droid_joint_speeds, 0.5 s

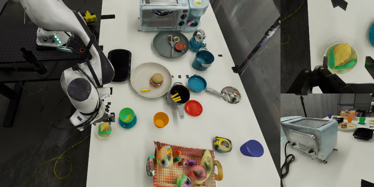R joints -59 43 -7 -91 6 133 23, 301 -629 95, 0 0 -100, 100 -1 0, 68. Camera 460 -863 844, 4 45 -89, 100 -8 1

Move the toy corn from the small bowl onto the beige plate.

[-0.01, 0.09, 0.01, 0.03, 0.01, 0.06, 0.00, 0.23]
